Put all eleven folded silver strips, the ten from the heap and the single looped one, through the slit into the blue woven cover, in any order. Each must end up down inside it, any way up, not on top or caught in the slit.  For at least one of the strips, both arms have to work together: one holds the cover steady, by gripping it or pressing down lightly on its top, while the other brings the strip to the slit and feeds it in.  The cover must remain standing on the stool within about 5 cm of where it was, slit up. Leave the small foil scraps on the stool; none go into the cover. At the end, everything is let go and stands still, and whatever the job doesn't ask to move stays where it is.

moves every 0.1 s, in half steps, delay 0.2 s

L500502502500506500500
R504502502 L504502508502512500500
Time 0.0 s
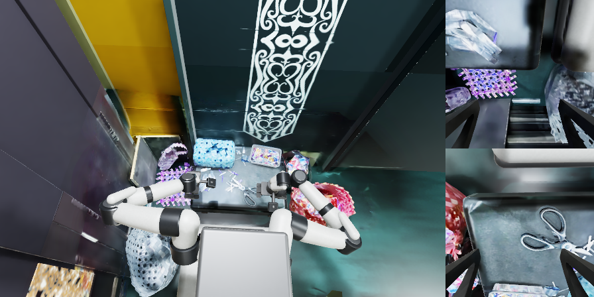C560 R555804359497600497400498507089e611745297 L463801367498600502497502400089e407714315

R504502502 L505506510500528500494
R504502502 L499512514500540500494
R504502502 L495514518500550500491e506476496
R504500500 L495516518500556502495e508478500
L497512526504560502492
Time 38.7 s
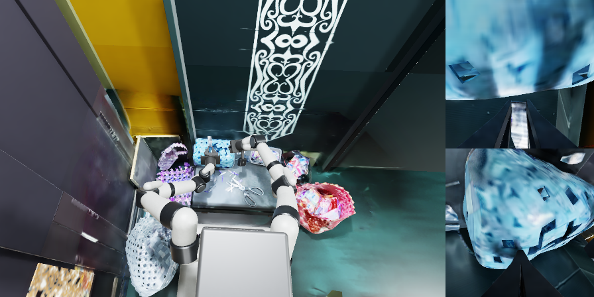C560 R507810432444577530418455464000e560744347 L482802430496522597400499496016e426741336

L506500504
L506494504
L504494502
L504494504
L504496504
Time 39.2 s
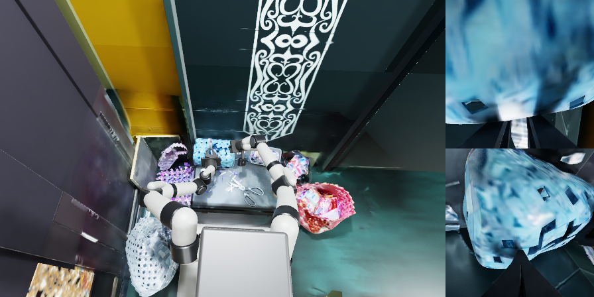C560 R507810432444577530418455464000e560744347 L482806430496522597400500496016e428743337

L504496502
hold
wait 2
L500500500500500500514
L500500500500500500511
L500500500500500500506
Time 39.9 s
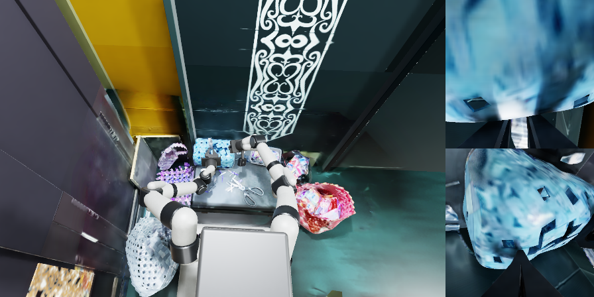C560 R507810432444577530418455464000e560744347 L483805430496522598400500496018e428743338

hold
hold
hold
hold
hold
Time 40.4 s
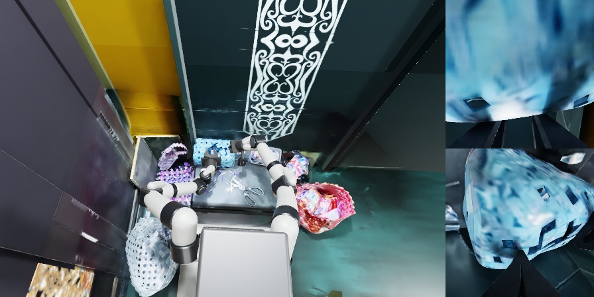C560 R507810432444577530418455464000e560744347 L483805430496522598400500496027e428743338

L499498488492504504500
L499496476484508507500
L499494454471516514500
L492502436457520518500
L492500430453524521500
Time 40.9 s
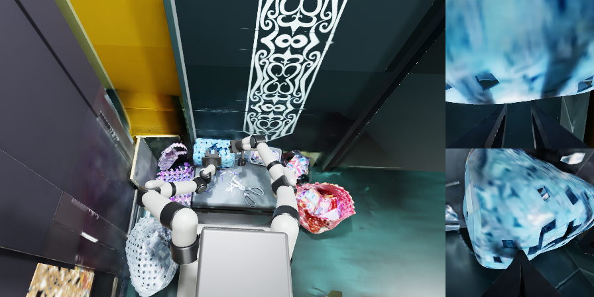C560 R507810432444577530418455464000e560744347 L484803427500528596400498501027e426738337

L490496432453526521500
L492508430451526521500
L492514428449526521500
L496522430449526521500
L496524432451526521500
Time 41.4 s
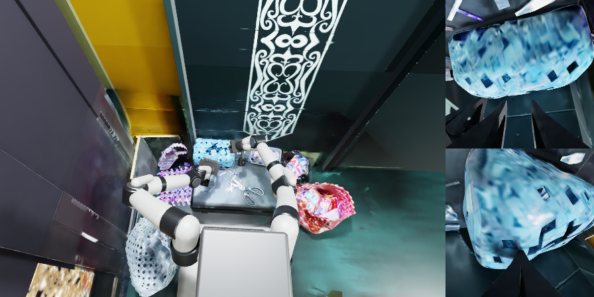C560 R507810432444577530418455464000e560744347 L484806410512567574405487527027e420719332

L498532436451526521500
L501536440451526519500
L505540446451526519500
L503546444449526519500
L505546452455524517505
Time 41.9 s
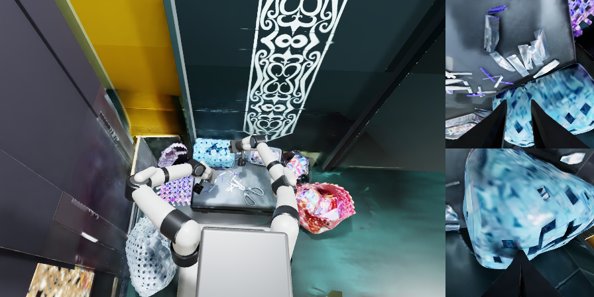C560 R507810432444577530418455464000e560744347 L482814393509594534416489554027e425713336

L508544459461522514505
L506548468474516509500
L505552478486508505500
L501544482494504502500
L493536490
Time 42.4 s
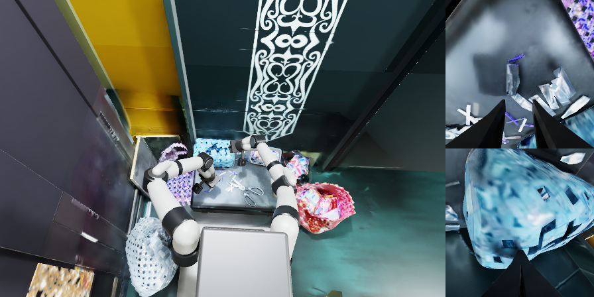C560 R507810432444577530418455464000e560744347 L483825385501600503428499569030e437720345

L498520494
L500508496
L500504494
L498502496
L500502496
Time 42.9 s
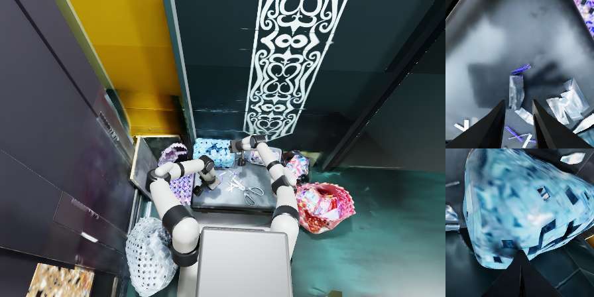C560 R507810432444577530418455464000e560744347 L483830383500600501428500570030e438724346

L500502496
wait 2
L502514498498506502500
L506524500498512502500
L504526496498508500500
L500522494
L496518498
L496516500
L502508498500502500495
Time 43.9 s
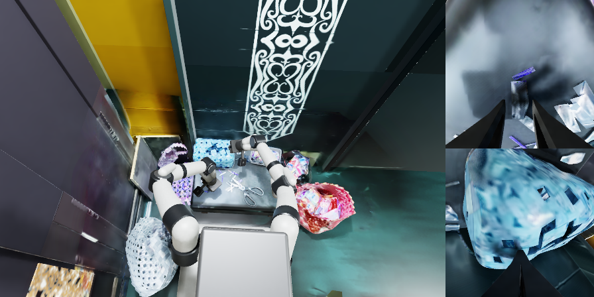C560 R507810432444577530418455464000e560744347 L484835383500600500432500573030e440727347

L500504500500502500495
L500504498500500500494
L502504496498500500494
L502504496498500500494
L502504496498500500494
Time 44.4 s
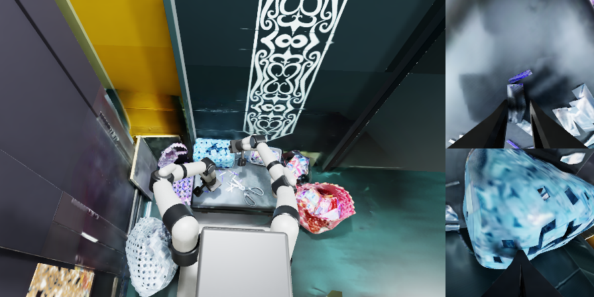C560 R507810432444577530418455464000e560744347 L483836384500600501432499573023e440728347

L500504496498500500494
L500504496498500500494
L502504494498500500495
L502504494498500500495
L500488494500500500507
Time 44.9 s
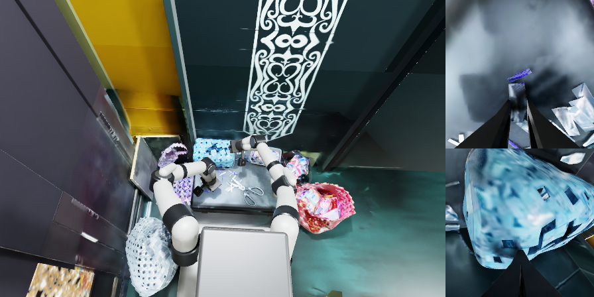C560 R507810432444577530418455464000e560744347 L483836384500600501432499573018e440728347

L500472496
L500446498
L491426511
L488436509
L490454509
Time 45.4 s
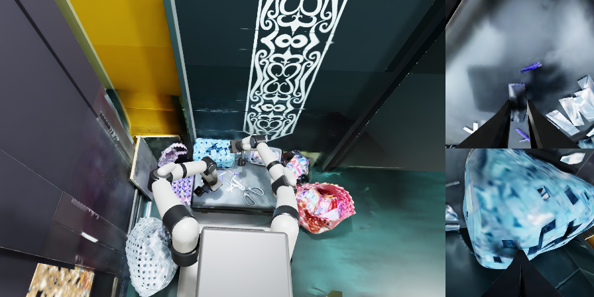C560 R507810432444577530418455464000e560744347 L485830382502600500432502574018e439725346

L492476504
L494488502
L494492502
L496492502
L498494502
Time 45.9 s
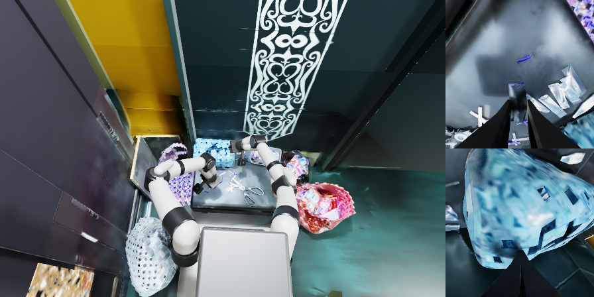C560 R507810432444577530418455464000e560744347 L484823382501600500432501573018e438719345

hold
hold
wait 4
L500494508504496498500
L501486514510494495500
L500470530522488491500
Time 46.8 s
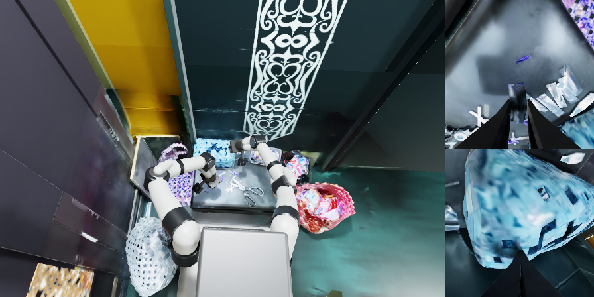C560 R507810432444577530418455464000e560744347 L484822383500600500432500573018e437718345

L500458542531482488500
L497450550537476486500
L497448554537476484500
L495452554537476484500
L495454556539476484500
